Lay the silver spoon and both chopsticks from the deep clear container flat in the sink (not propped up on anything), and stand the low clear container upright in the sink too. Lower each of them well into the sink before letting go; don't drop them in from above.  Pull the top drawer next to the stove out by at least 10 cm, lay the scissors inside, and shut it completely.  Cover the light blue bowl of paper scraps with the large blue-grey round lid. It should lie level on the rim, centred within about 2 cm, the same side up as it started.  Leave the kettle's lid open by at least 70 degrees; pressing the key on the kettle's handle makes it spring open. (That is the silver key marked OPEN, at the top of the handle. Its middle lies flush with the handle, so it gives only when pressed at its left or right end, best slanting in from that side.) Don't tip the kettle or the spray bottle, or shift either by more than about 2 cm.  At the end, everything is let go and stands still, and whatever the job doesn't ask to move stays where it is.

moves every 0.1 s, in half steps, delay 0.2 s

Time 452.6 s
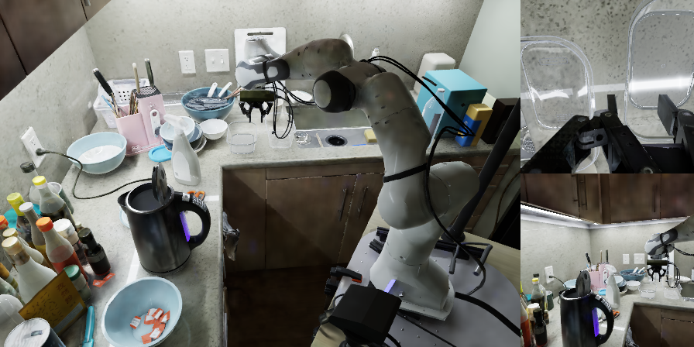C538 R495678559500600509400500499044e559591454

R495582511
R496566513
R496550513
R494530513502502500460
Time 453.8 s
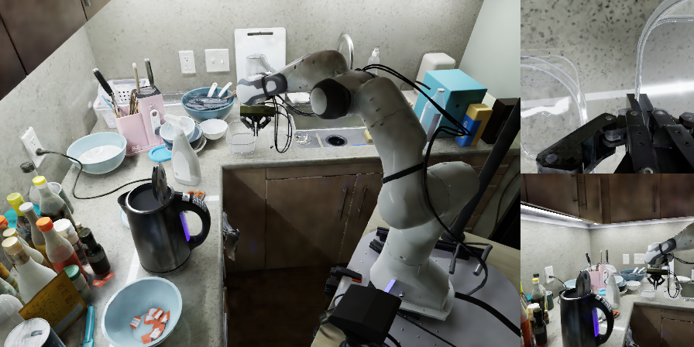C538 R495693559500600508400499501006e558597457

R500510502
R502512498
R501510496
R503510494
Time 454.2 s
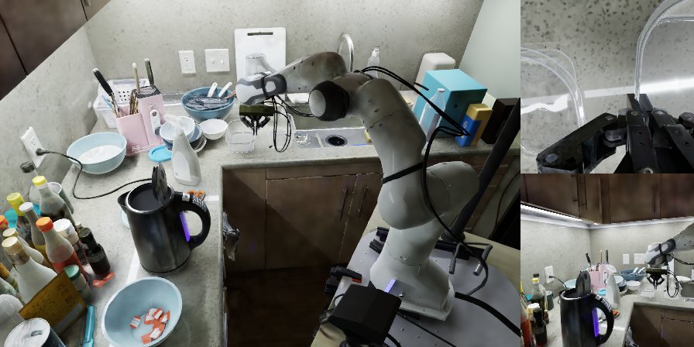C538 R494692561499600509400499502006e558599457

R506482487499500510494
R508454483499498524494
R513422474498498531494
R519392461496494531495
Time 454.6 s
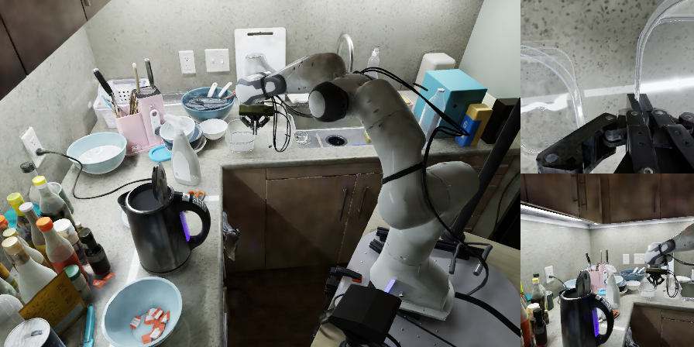C538 R494692562498600510400498502006e558598457

R523368449495494523500
R518352439496494515500
R513346432497494510500
R512348426495492507496
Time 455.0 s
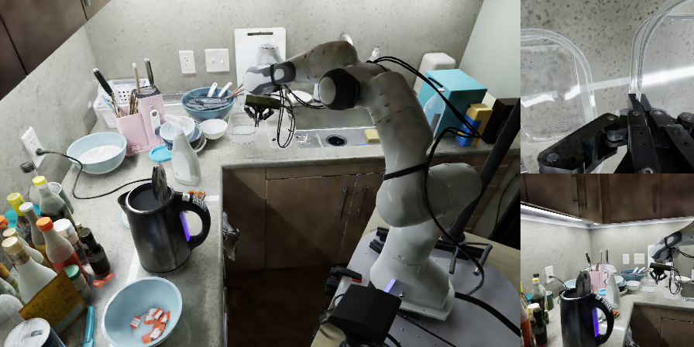C538 R496681563487599511401486503004e564589456

R513390432495492505496
R513432442494492503496
R510468452494494503496
R507488459493494505496
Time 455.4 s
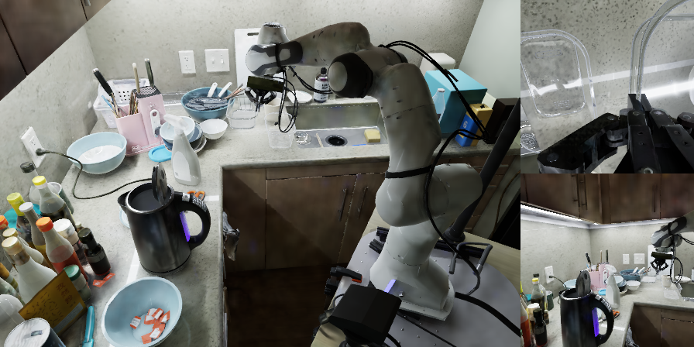C538 R497662559485598512401485503004e567579450

R505492463493494505496
R504486467495494505496
R504484471497494504496
R505488473
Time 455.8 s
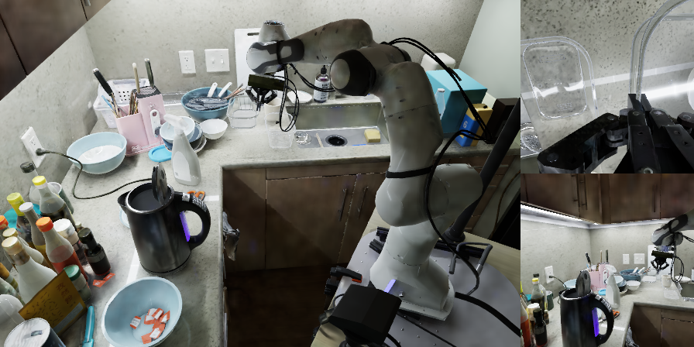C538 R497661557485598510401484502004e568576449

R503498479
R502506488
R499510496
R499508504
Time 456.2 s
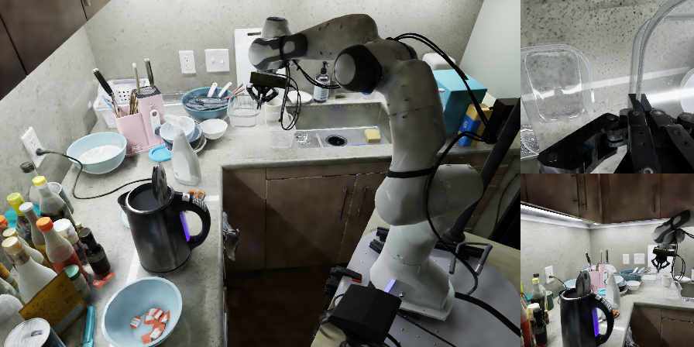C538 R498658554483598509401483500004e570573447

R497504508
R497500510
R495500509
R497500508
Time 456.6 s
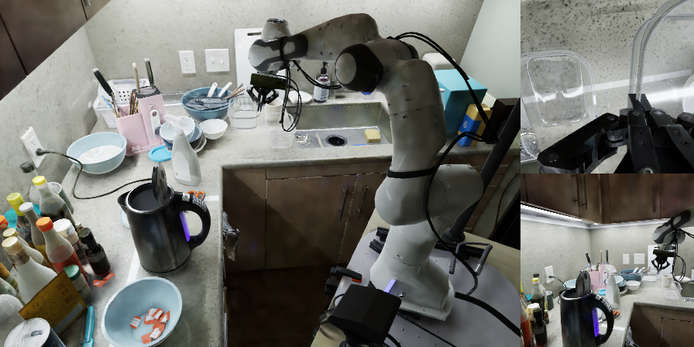C538 R498659553483598508401483500004e570573446

R497502506
R497502504
R497502504
R497502504
R497502504
R497502504
R497500504
R497500504
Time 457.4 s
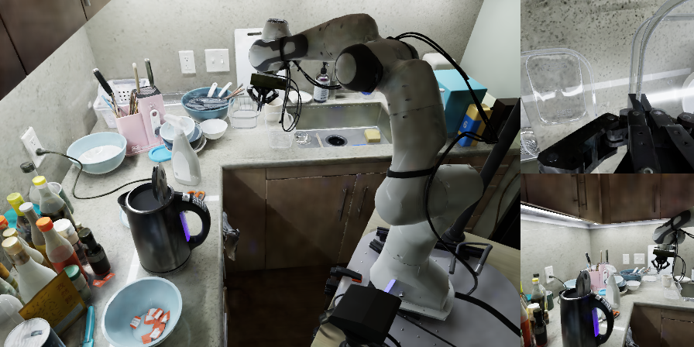C538 R498660553483598509401483500004e570573446

R498498502
hold
hold
hold
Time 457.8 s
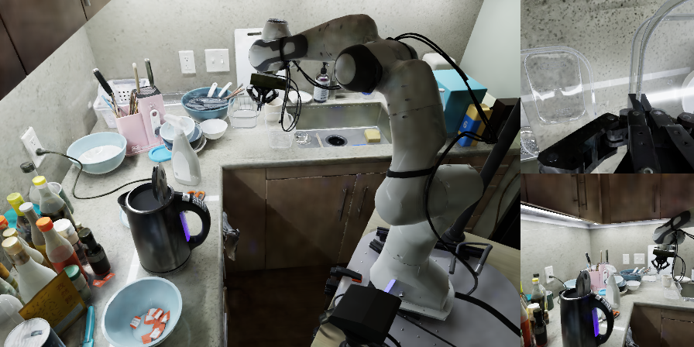C538 R498660554483598509402483500004e570573447

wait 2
R528502510
R555504523500498498496
R581504534
R575504531
R579504530498498500496
R580504526498496500496
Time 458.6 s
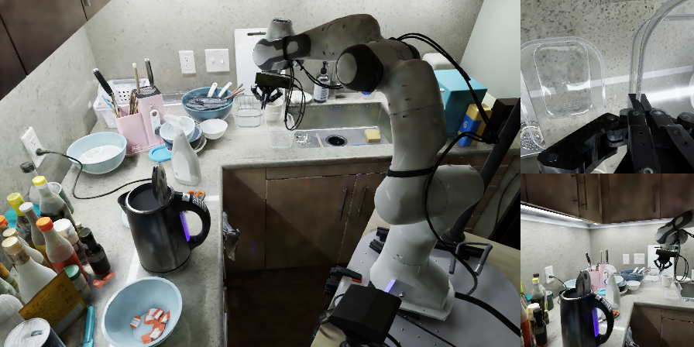C538 R504660557483598510401483499004e572573448

R587504529
R571504521
R573504521496496499496
R576504522496496499496
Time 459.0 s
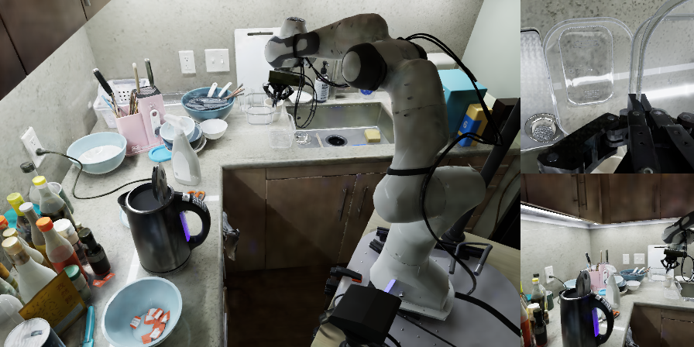C538 R515660563482598510402482498004e576573449

R585504529498494498496
R570502525
R574504527
R576504528
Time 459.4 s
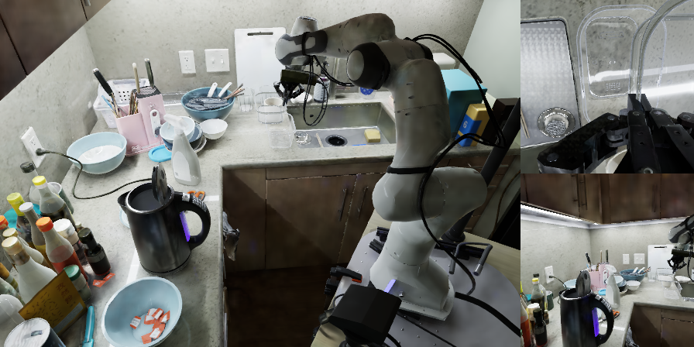C538 R526661567483598509402483496004e580574451

R585504533498496500496
R568502527
R572502529
R575502531496496501496
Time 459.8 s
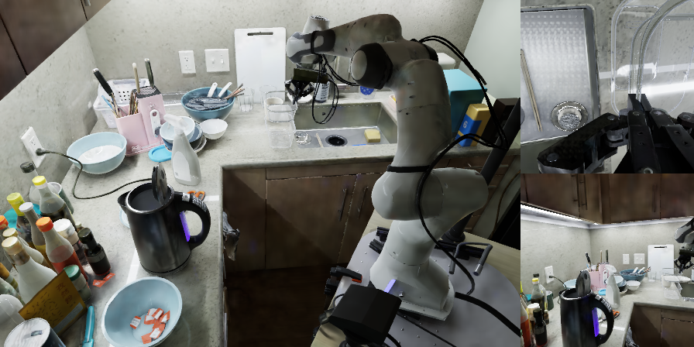C538 R537661572482598509402483494004e583575453

R583502533
R568502527
R571504531498496500496
R573504533
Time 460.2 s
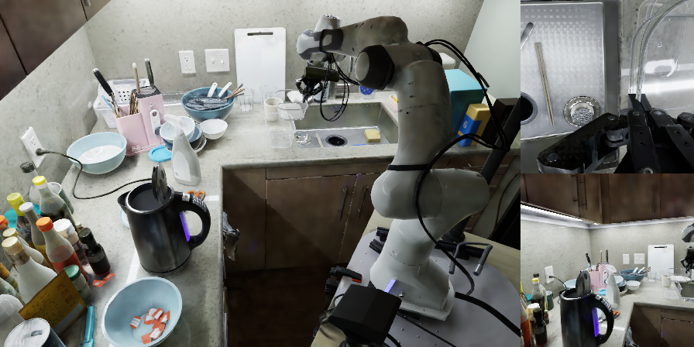C538 R548662576482598508402483493004e587578455

R582504538
R566502530
R571508533498496500496
R573514533
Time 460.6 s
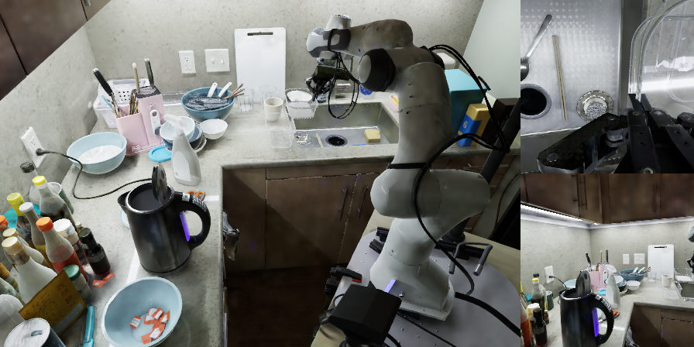C538 R559662581482598508402483491004e590581458

R573516535
R567540532
R554562527498498500496
R537564519
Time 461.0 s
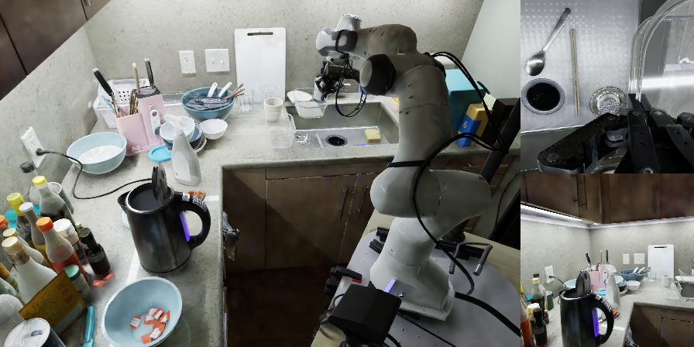C538 R569664585482598507402483490004e593586462

R522576513
R509582511
R506588511
R505568509
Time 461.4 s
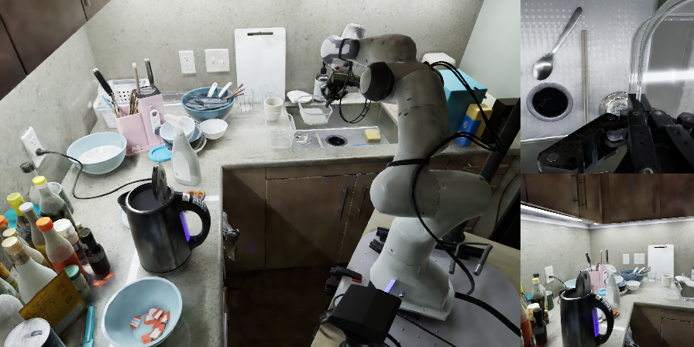C538 R574674587481598505402482489004e595593465

R503570506
R503574504
R503584504
R504570501
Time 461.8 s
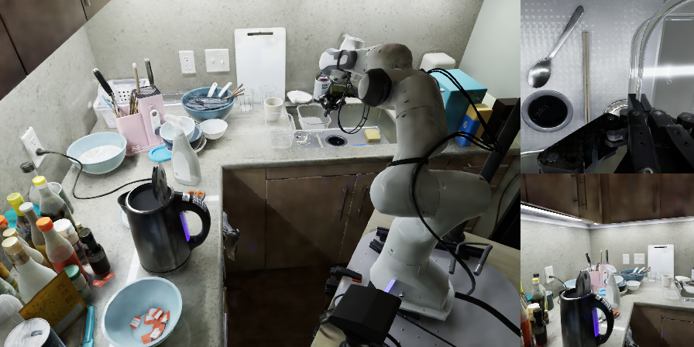C538 R574686588481598505402482489004e596598467

R504576499
R504578501
R504586501
R504568501
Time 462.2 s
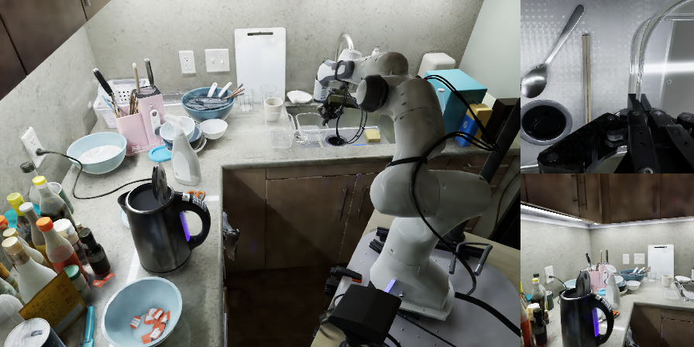C538 R574698588480598505402481489004e596604469

R506574503
R507576505
R507586509503500496496
R505570509503500496496
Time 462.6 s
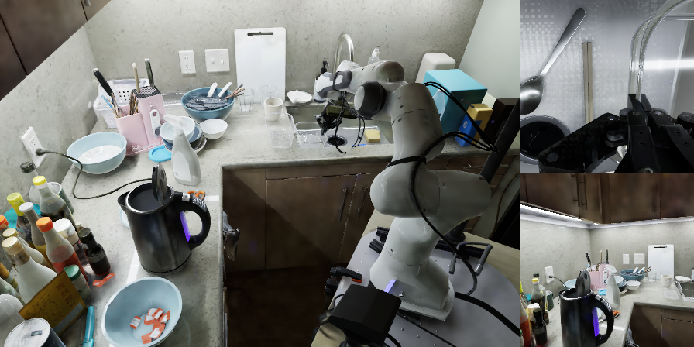C538 R573710587480598505402481489004e595609470

R506574511505500495496
R506578513505500495496
R508568513505498495496
R508558513503498496496
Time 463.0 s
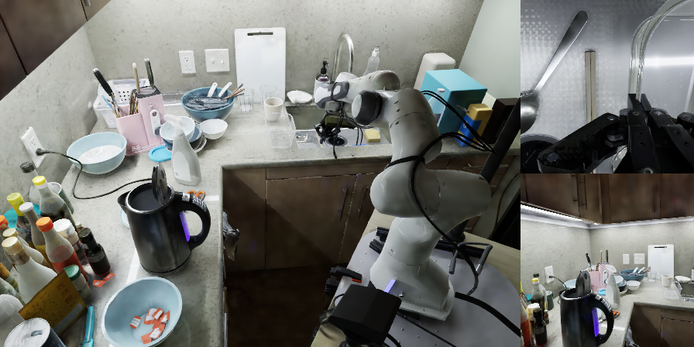C538 R573722587480598505402481489004e595617471

R508548513503500496496
R508528515503500496524
R508514513503500494524
R508504511503500494523
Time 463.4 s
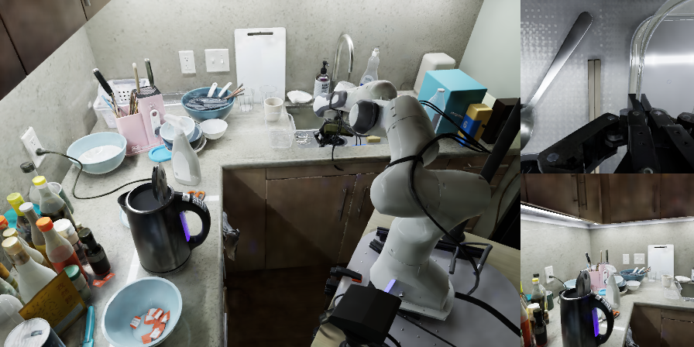C538 R573731587480598505403480489005e594624472

R507502507503498494514
R509502505501500494505
R510504503
R508504503
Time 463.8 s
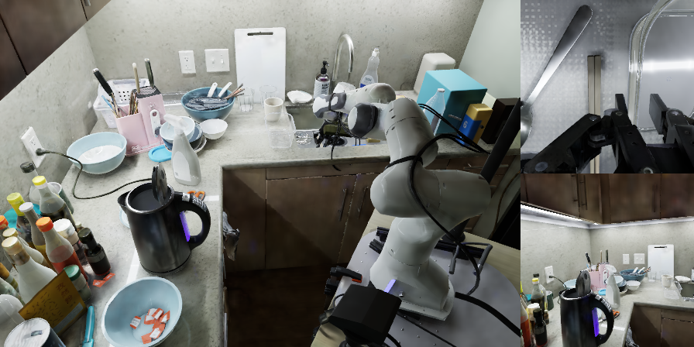C538 R573731588480598506403481489028e594626472

R506504501
R504502499
hold
hold
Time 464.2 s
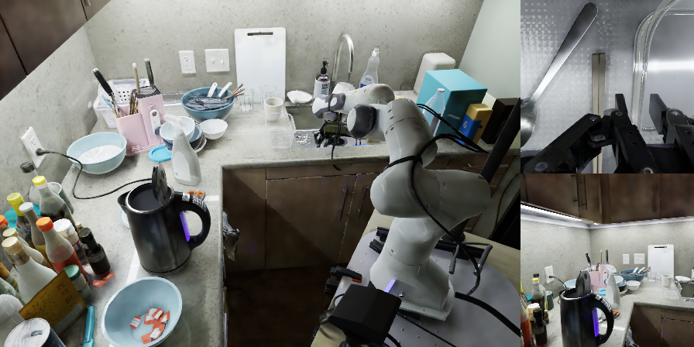C538 R574732588482598506402483488028e594627472

hold
R509458491
R514418484
R514380472499500496512
R515356458499500494512
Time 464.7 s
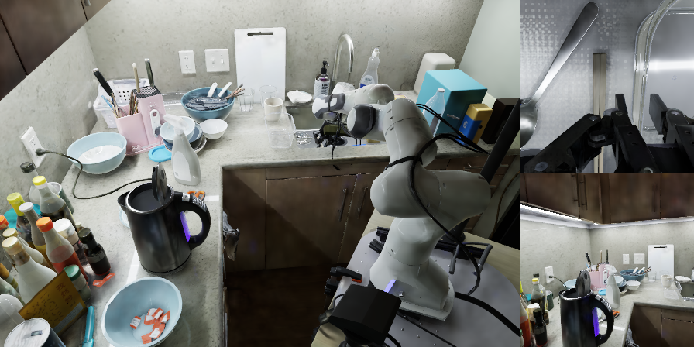C538 R574731589482598507402483489028e594625472

R511346442499500492509
R509348430499500490500
R508354422497500490500
R507360418497500490500
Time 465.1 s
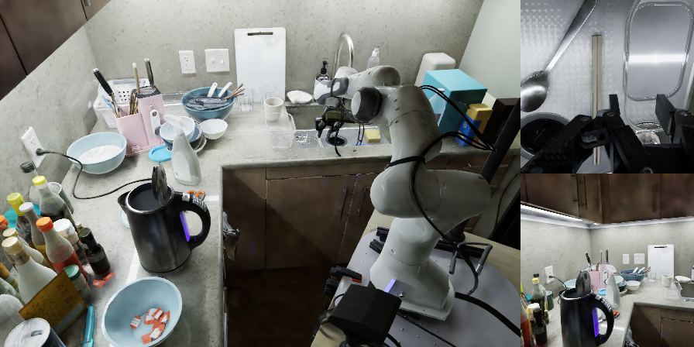C538 R575712589484598509402485489040e594610470

R509364416496500488500
R509366414496500488500
R507366412496500488500
R505364415496500488500
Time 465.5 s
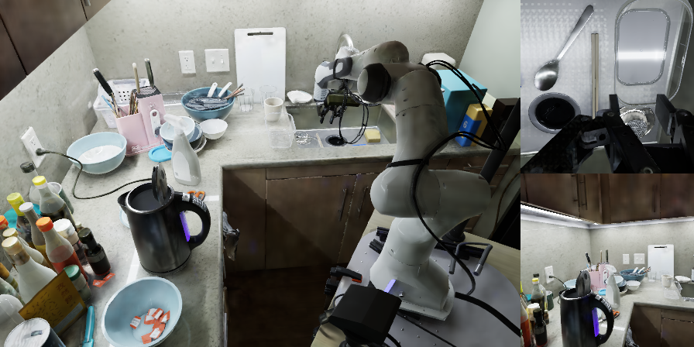C538 R575690585488599511401489489040e594591464

R506406425495500491500
R506448437495500493500
R505486449495500495500
R507508459496500497500
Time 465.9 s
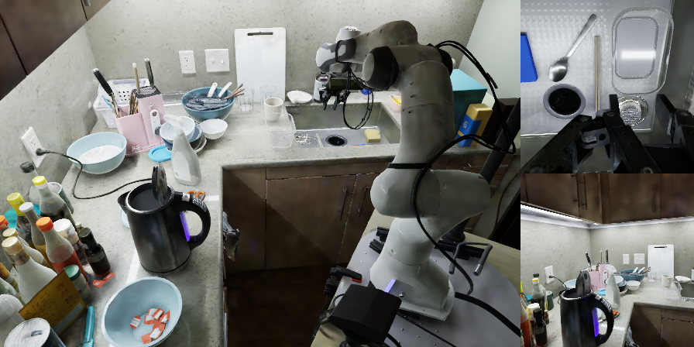C538 R575671579492599512401494489040e593578456

R505512465
R504506471
R501500476
R499498480
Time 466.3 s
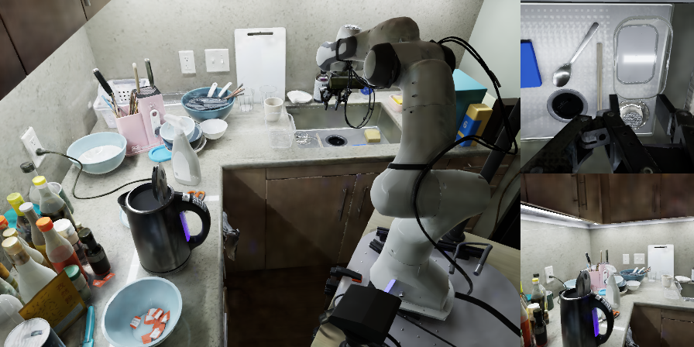C538 R576671576494599510401495490040e592575454

R498500486
R499504492
R500506498
R498506502
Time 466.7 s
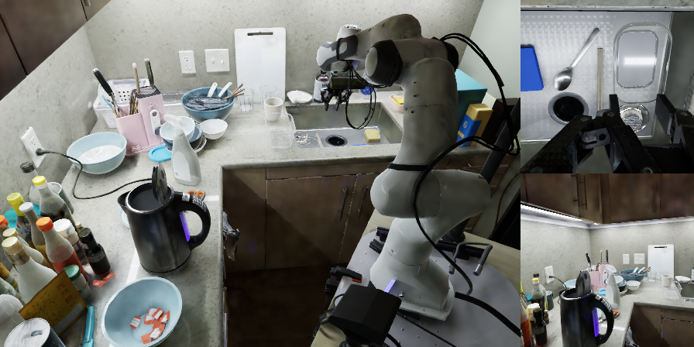C538 R576670574494599510401495490040e592573452

R499504506
R499502506
R499500506
R499500506
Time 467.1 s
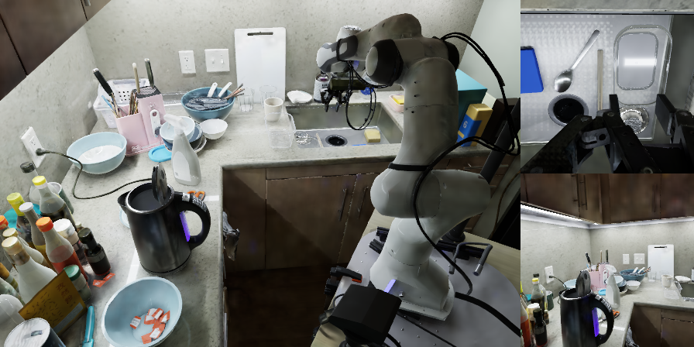C538 R576671573494599510401495490040e592573452

R499500506
R499500506
R499500506
R499500506
R499500506
R499502506
R499502504
R498504502
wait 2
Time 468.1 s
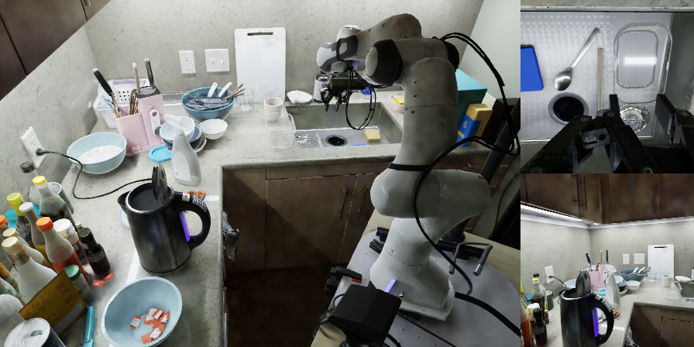C538 R576670574494599510401495490040e592573452

hold
hold
hold
hold
